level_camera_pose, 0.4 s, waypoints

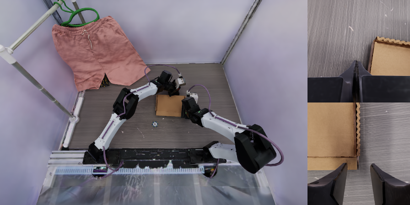R 204 810 376, 5 78 62, 100 0 -7, 35. L 168 826 545, 86 51 9, 11 -1 -99, 0. Camera 855, -1 87 49, 100 1 0
R551703344505578562600500493035 L542707386586551509511499401000

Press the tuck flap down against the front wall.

R551705345505578562600500493036 L542707386585551509511499401000
